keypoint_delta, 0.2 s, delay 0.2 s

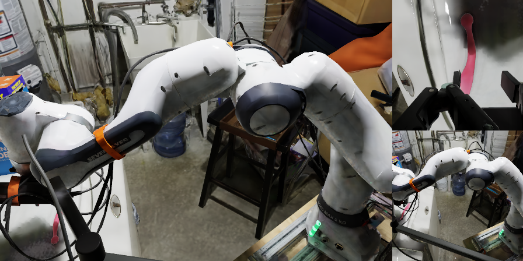R -386 655 527, -13 98 12, -99 -12 -11, 52. Camera 756, 0 62 78, 100 0 0

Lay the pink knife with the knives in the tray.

R485549515513495505522506506
